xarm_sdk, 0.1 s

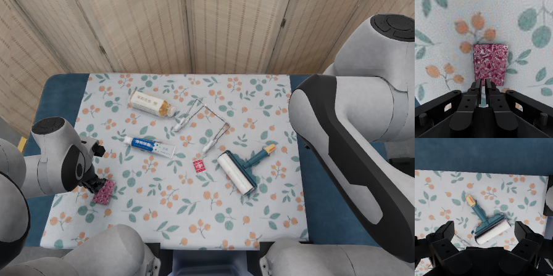R 329 -250 312, 0 1 -100, -100 0 0, 85. L 231 391 62, -26 6 -96, -22 -98 0, 7. Camera 66 3 884, 39 0 -92, -1 -100 -1
right.set_servo_cartesian([328.6, -250.3, 311.6, 179.7, 0.7, -89.9])
right.set_gripper_position(849)
left.set_servo_cartesian([231.2, 391.0, 62.0, 179.8, 15.7, -12.8])
left.set_gripper_position(69)

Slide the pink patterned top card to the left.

left.set_servo_cartesian([231.2, 390.0, 56.6, 179.9, 15.8, -12.7])
left.set_gripper_position(72)
